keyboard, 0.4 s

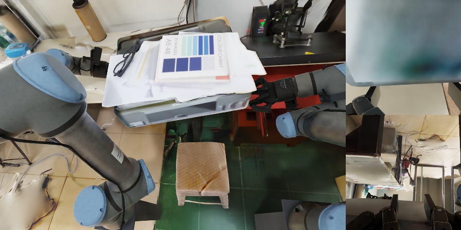R 165 619 386, -90 42 8, -6 7 -100, 36. L -276 623 574, 92 39 5, 5 -1 -100, 86. Camera 936, -13 87 48, 99 15 0

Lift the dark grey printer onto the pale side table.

R> a15 f4 w11 e1 x1 L> a14 f4 w15 j1
